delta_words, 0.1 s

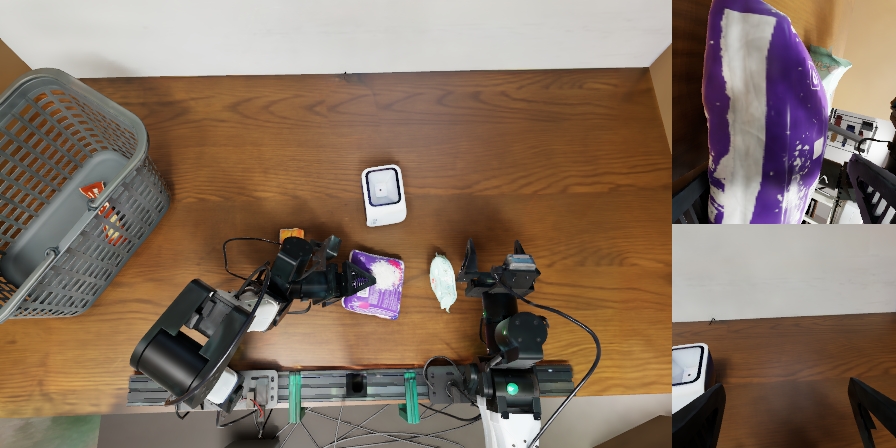R 286 760 210, 4 9 99, 100 -2 -4, 81. L 47 885 159, 89 44 6, 44 -89 7, 79. Camera 944, 0 95 32, 100 0 0

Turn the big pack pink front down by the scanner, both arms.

R close 1 L left 38 up 4 near 2 tipaway 1 tipright 1 open 1
